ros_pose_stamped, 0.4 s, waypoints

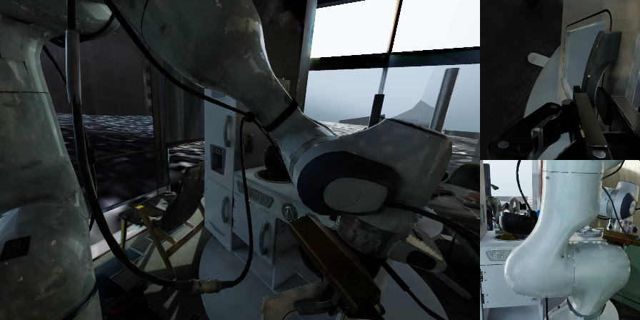R 270 -375 339, 10 15 -98, 65 74 18, 20. Camera -79 -352 687, 86 46 -24, 48 -88 4
pose: {position: {x: 0.2705, y: -0.3749, z: 0.3391}, orientation: {x: 0.351, y: 0.932, z: 0.087, w: 0.024}}
gripper: {position: 0.0203}

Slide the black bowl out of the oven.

pose: {position: {x: 0.2690, y: -0.3794, z: 0.3687}, orientation: {x: 0.355, y: 0.931, z: 0.076, w: 0.032}}
gripper: {position: 0.0212}
